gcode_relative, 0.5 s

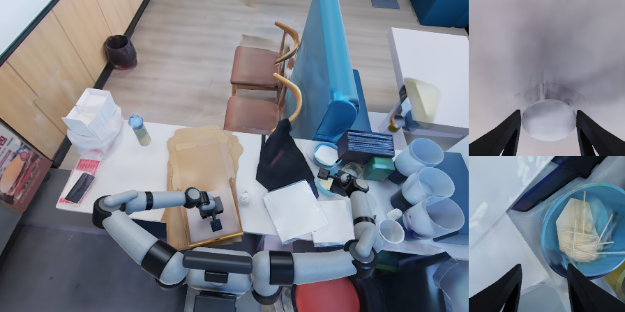R 416 -470 118, 20 6 -98, 93 -33 16, 38. L 270 76 45, 0 -1 -100, -40 92 -1, 48. Camera -101 -42 1186, 51 3 -86, 9 -100 1

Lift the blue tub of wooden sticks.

T1 G91 G1 X7.0 Y2.0 Z-40.9 A-1.4 B0.6 C0.0 S20.5
T2 G91 G1 X-2.0 Y0.5 Z44.2 A0.1 B-0.2 C0.0 S60.1
